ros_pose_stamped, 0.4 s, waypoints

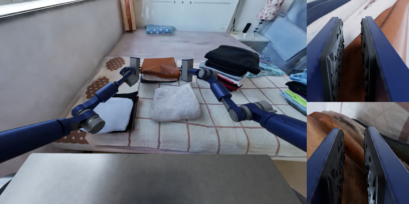R 888 -229 75, 87 21 -44, -42 -12 -90, 11. L 858 101 91, 87 -18 -46, 45 -11 89, 10. Base. Camera 116 0 539, 65 -1 -76, 0 -100 2
right_pose: {position: {x: 0.8882, y: -0.2286, z: 0.0749}, orientation: {x: -0.670, y: 0.518, z: -0.331, w: 0.415}}
right_gripper: {position: 0.0110}
left_pose: {position: {x: 0.8578, y: 0.1008, z: 0.0910}, orientation: {x: 0.666, y: 0.536, z: 0.330, w: 0.401}}
left_gripper: {position: 0.0103}
base: {forward: 0.0000, left: 0.0000, turn_left: 0.000}

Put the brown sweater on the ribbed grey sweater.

right_pose: {position: {x: 0.8850, y: -0.2282, z: 0.1063}, orientation: {x: -0.675, y: 0.512, z: -0.325, w: 0.421}}
right_gripper: {position: 0.0105}
left_pose: {position: {x: 0.8552, y: 0.1015, z: 0.1223}, orientation: {x: 0.670, y: 0.522, z: 0.321, w: 0.418}}
left_gripper: {position: 0.0092}
